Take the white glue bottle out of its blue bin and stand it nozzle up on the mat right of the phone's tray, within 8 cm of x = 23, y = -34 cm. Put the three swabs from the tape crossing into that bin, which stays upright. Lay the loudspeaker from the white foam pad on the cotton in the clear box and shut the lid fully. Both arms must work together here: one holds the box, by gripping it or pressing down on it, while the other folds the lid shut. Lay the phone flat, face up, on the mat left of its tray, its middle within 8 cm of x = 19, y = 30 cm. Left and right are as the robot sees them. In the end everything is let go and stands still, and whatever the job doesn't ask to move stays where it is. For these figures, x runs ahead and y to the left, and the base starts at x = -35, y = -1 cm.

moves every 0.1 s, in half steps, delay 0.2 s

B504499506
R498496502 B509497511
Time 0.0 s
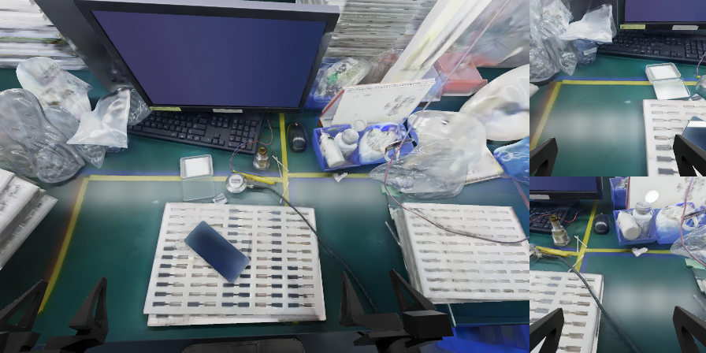C567 R554605250496539592600500505087e556589092 L430601247496538593600501504089e442589089 E500558

R498494502 B514495514
R498496500 B517494516
R498496500 B519493517
B519493517
B519492517
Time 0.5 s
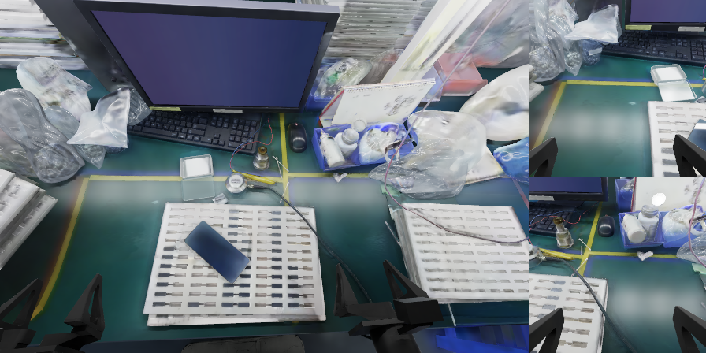C567 R552605254494539592600500507087e557589095 L428601248494538592600501506089e443589090 E500558

B519492516
B518492516
B518493516
B518493516
B518493517
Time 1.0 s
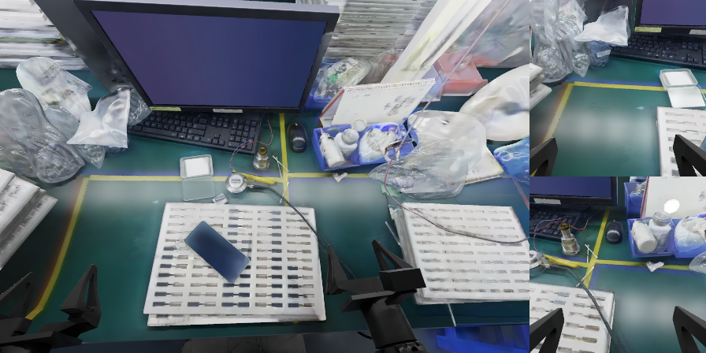C567 R549605263489539591599500512087e561589105 L425601251490538592599501511089e448589094 E500558

B519493517
B519492517
B519492516
B519492516
B519492516
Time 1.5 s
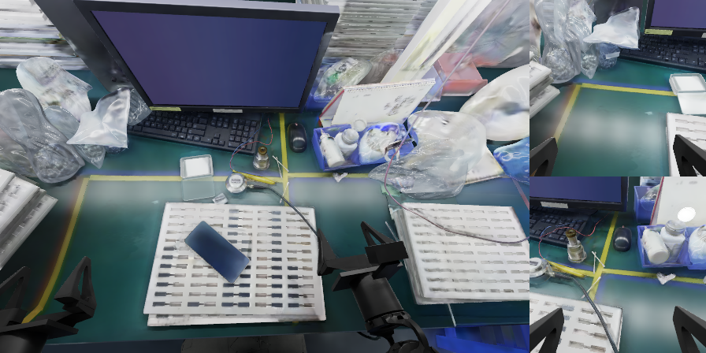C567 R545605271485539591599500516087e564589113 L422601254486538592599501515089e451589098 E500558

B518493517
B518493517
B518493517
B518492517
B519492516
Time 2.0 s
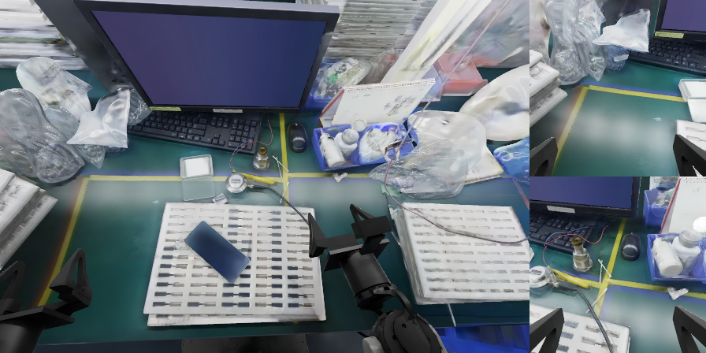C567 R540605279481539590598500521087e567589123 L418601257481538591598501520089e455589102 E500558

B519492516
B519492516
B519493517
B518493517
B518493517
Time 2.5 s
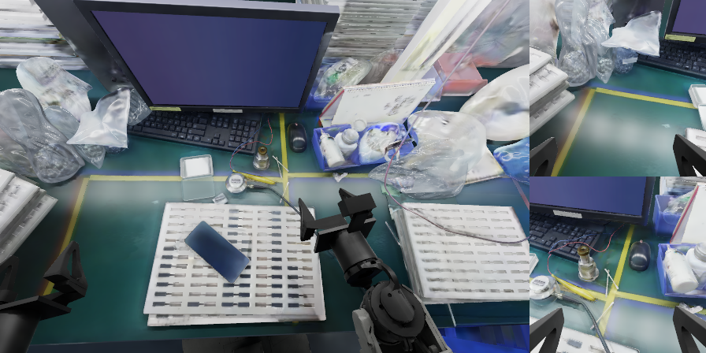C567 R536605287477539589597500525087e569589132 L415601259477538590597501524089e458589106 E500558

B518492517
B518492516
B518492516
B519492516
B519492517
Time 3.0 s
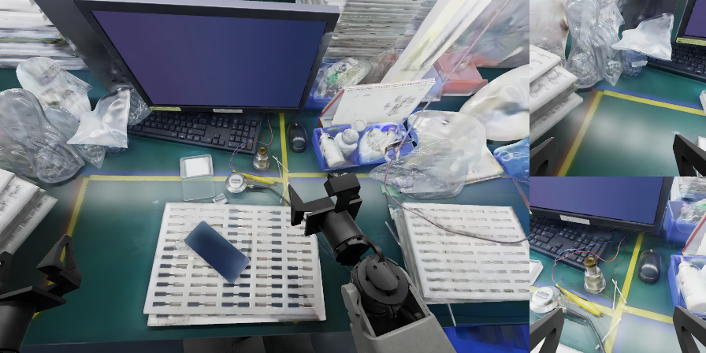C567 R531605294473539588596500529087e571589141 L411601261474538589596501528089e461589110 E500558

B519492517
B519492517
B518493516
B518493516
B518493517
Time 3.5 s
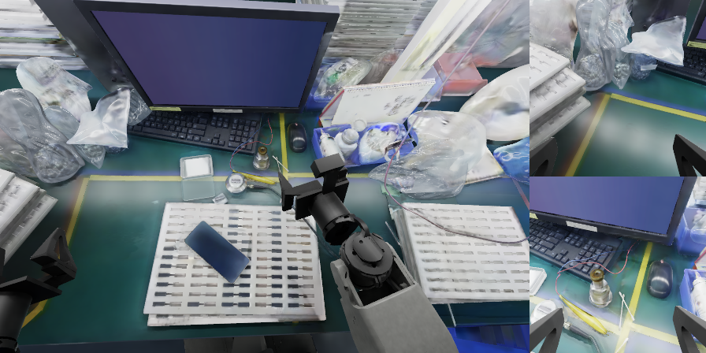C567 R526605302469539587594500533087e573589150 L408601263470538588595501532089e465589115 E500558

B513494512
B509495507
B505497503
hold
hold
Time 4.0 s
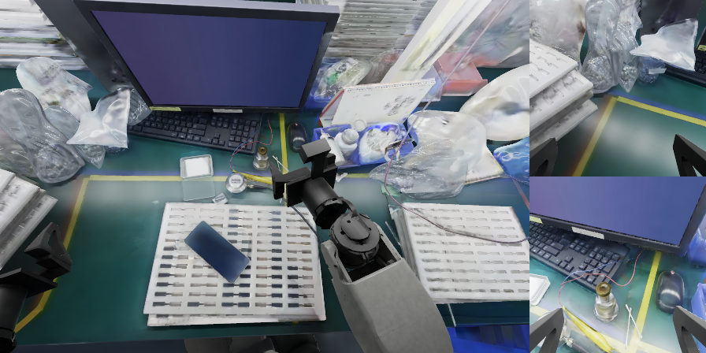C567 R521605308466539585593500537087e574589159 L404601265466538586593501536089e467589119 E500558

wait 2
R497500501e499500502
R495500502e502502505
R492498503499498502500e505502508
R487494506e510504513
R486490509500496504500e514504518
R479488509500496504500e517506524
R479490511500496504500e520506527
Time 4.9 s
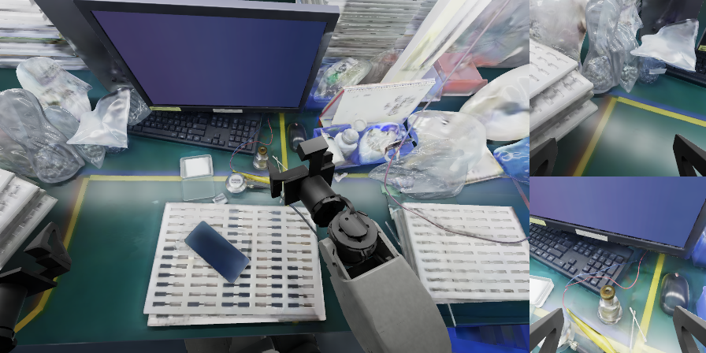C567 R519604309464539585592502538087e575589161 L404601265466538586593501536089e467589119 E500558

R474490511500494504500e524506531
R476490512500494504500e527506536
R473488513500492506500e530506539
R470488512498492506500e530506544
R469488514499492504500e531506547
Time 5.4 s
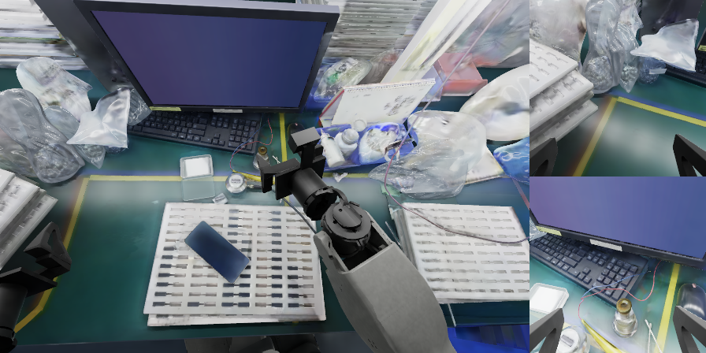C567 R512601311458537583590507543087e580590167 L404601265466538586593501536089e467589119 E500558

R467488513498490506500e533504552
R470490512496492505500e537502553
R472492511495492502500e538500556
R471494508495490502500e539498558
R473494509495490502500e541496561
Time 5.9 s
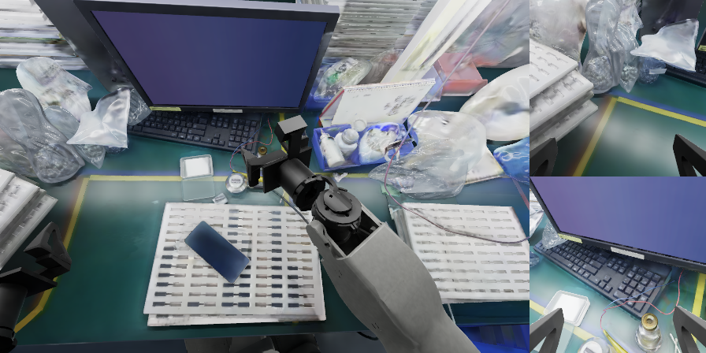C567 R505599313451537579587513548087e587591177 L404601265466538586593501536089e467589119 E500558

R473498509496490500500e544492564
R476500508494490500500e543490566
R480502507492490499500e543486566
R486504508493490497500e544484569
R489506506491490495500e544480569
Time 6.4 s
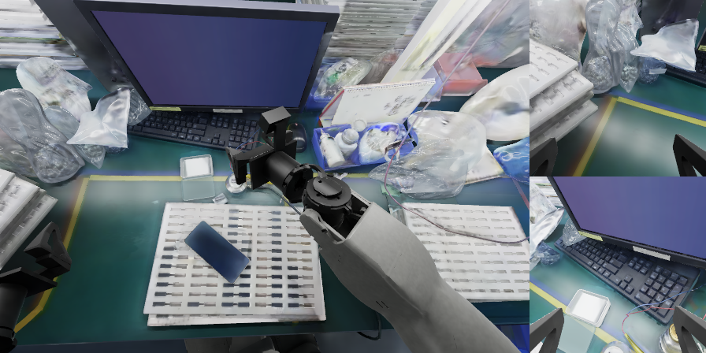C567 R496599313442540571581520555087e598589193 L404601265466538586593501536089e467589119 E500558

R493510506490492494500e544476569
R497510507490492494500e543472571
R502514507490492492500e544468569
R510516508489494489500e544464569
R516518508489494489500e543462566
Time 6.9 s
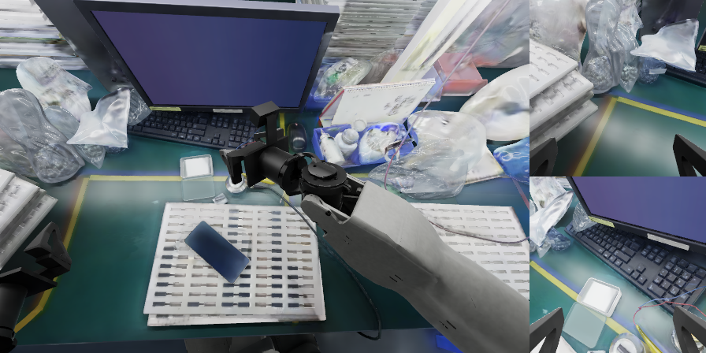C567 R493601313438549561577524559087e609584209 L404601265466538586593501536089e467589119 E500558

R522518511490496487500e542458564
R528522511489498485500e540454563
R531520510489496485500e541452561
R540518513489498485500e539448558
R547520516487500484500e539446554
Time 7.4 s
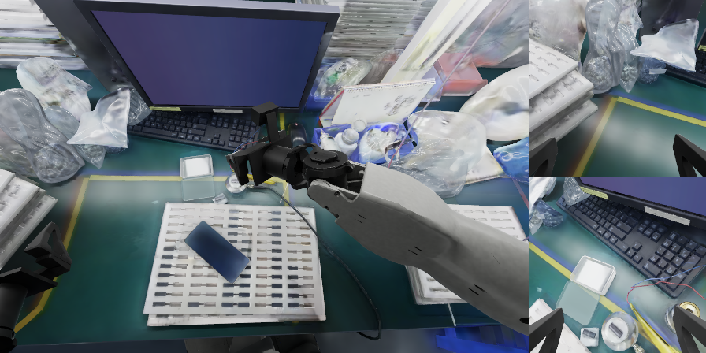C567 R496607313440561552577525559087e619574224 L404601265466538586593501536089e467589119 E500558

R550520515488502482500e538444551
R554518517489502483500e535442548
R558514516489502483500e535440544
R566514519490504481500e534440539
R568512518490506481500e531440536
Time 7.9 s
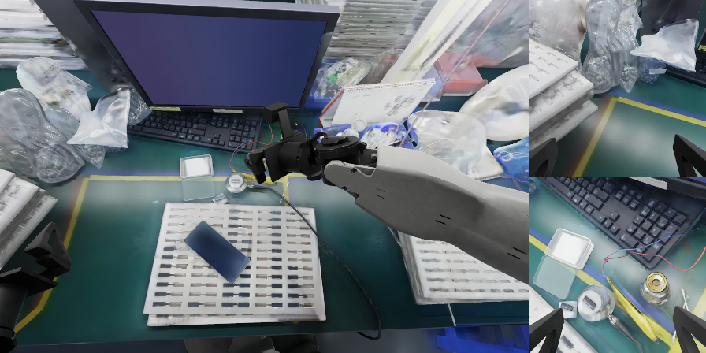C567 R507613314449574543580523556087e628562236 L404601265466538586593501536089e467589119 E500558

R570508519489508483500e531440531
R573506518489508483500e530438529
R574504518490508481500e527440525
R573502516492508482500e525440523
R571500517491508484500e523442518
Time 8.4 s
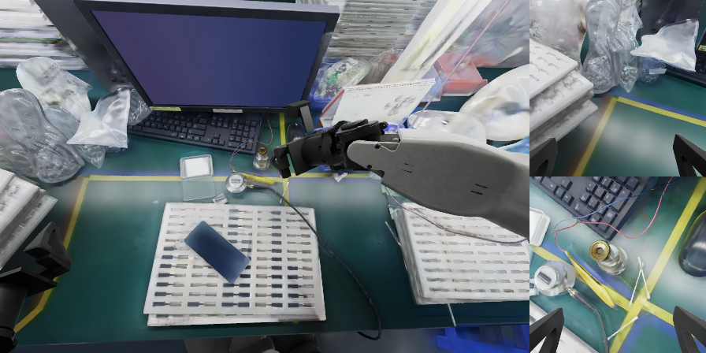C567 R522617316461584537585518549087e635549243 L404601265466538586593501536089e467589119 E500558

R573498516491508486500e522444515
R573494518492508486500e522446511
R570494514495510485500e520448510
R565494510494510487500e517454507
R558490510494508489500e515458506
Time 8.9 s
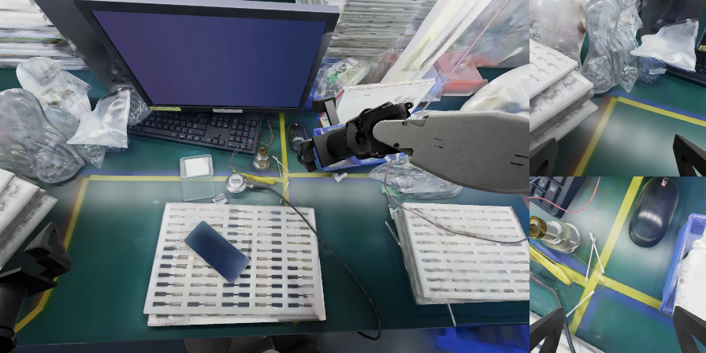C567 R540618318476592531591510541087e641534248 L404601265466538586593501536089e467589119 E500558

R558490512495508490500e514460503
R554490510495508490500e512462502
R547492506495508492500e510468502
R539492504497506492500e508472501
R534492507498504493500e506476500
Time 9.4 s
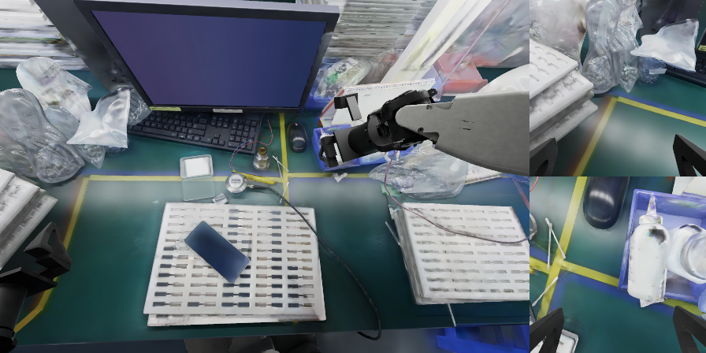C567 R554616319487596526594504534087e645525249 L404601265466538586593501536089e467589119 E500558

R526494504498504495500e506480500
R520494504e504486500
R513494505e503492499
R507498503e502496501
R506504496
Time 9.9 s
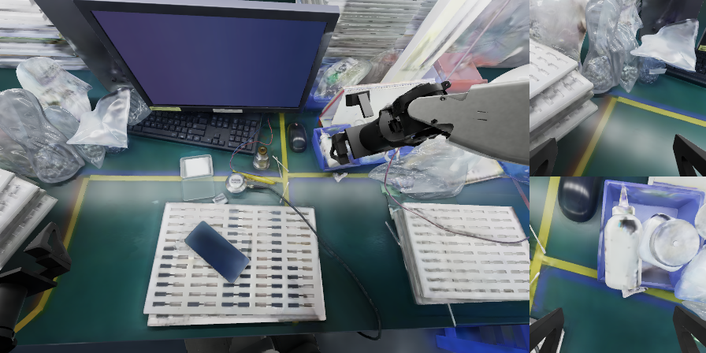C567 R560615320491596525595501530087e646520249 L404601265466538586593501536089e467589119 E500558

R503504497
hold
R500496504
hold
hold
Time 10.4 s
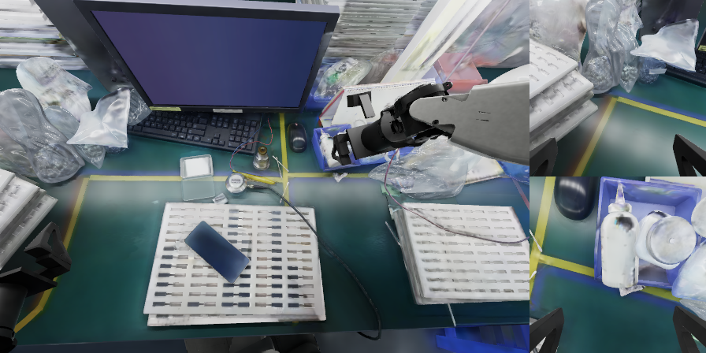C567 R561616319492597525595501530087e646520249 L404601265466538586593501536089e467589119 E500558

hold
hold
R500510504491500501471
R499518508482500502471
R497526518479498505483
R489532517474496507500
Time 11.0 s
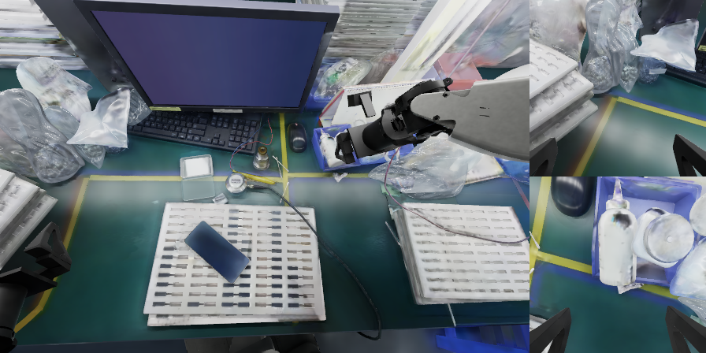C567 R562616320492598520595501531067e646521249 L404601265466538586593501536089e467589119 E500558

R492534514478498506500
R492528514485500505500
R492522505490500505500e485510518
R492518503e492500516
R495512509
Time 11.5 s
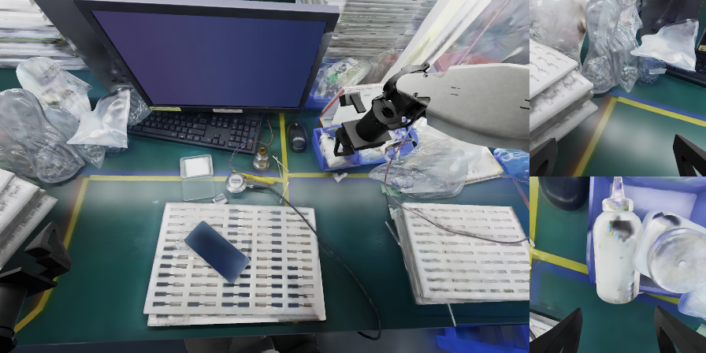C567 R561624323488599502594511531057e641529252 L404601265466538586593501536089e467589119 E500558

R496506516
R495512507
R496518499
R495516496e496496511
R497512497e496492509
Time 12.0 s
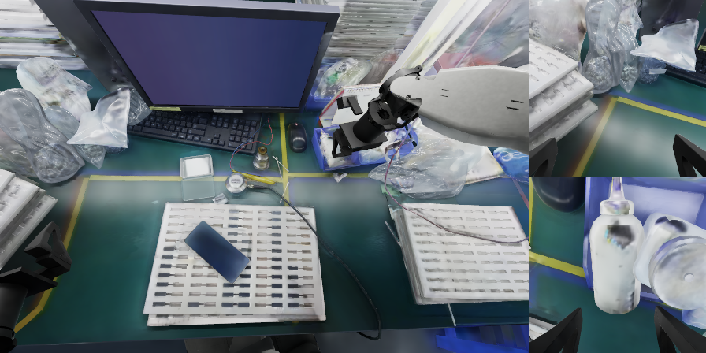C567 R561626324487599501594512531057e640530254 L404601265466538586593501536089e467589119 E500558

R497498507
R495488517
R499496508
hold
hold
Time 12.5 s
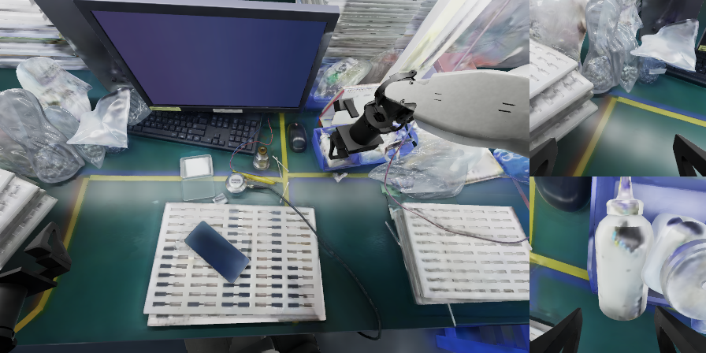C567 R560628323487599501594512532057e639529255 L404601265466538586593501536089e467589119 E500558

hold
R501512498
R503520499
R503524499
R498526495
R498518495
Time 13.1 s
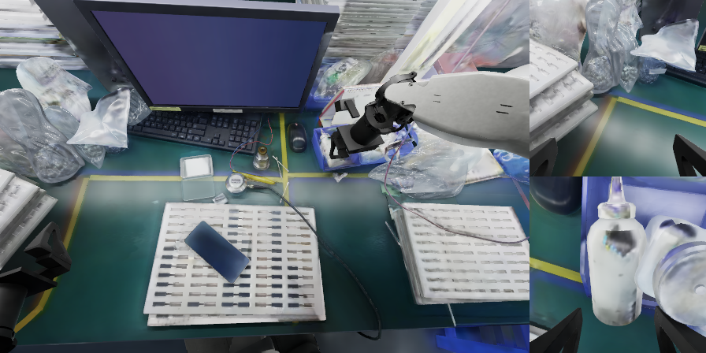C567 R561630324487599501594512531057e639530255 L404601265466538586593501536089e467589119 E500558

R498516495e496494511
R499514497e495492513
R498506510
R494496521
R495504513
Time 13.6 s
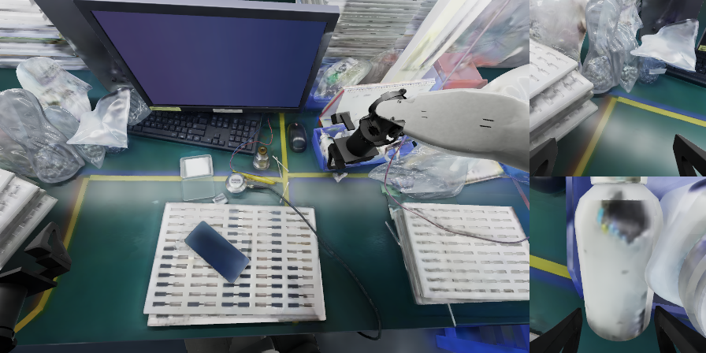C567 R561636320487599499594512531057e638531256 L404601265466538586593501536089e467589119 E500558

R497512503
R496510499
R494504498e497496507
R496500500500500500492e497494507
R495494507500500500492
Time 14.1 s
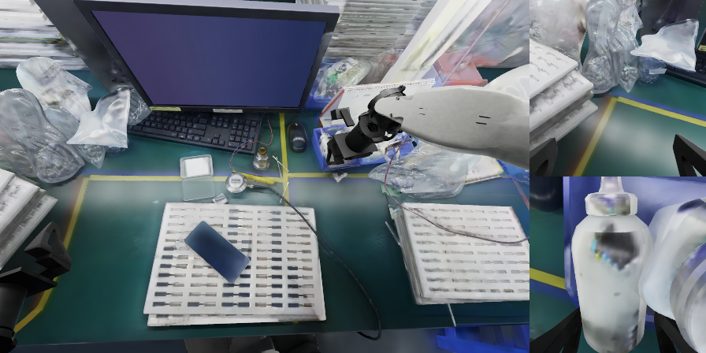C567 R561636323487599501594512531057e637531257 L404601265466538586593501536089e467589119 E500558

R494488515502500501485
R497494507502500501485
R500500500500500500485
R500500500500498500485
R499500502500498500492
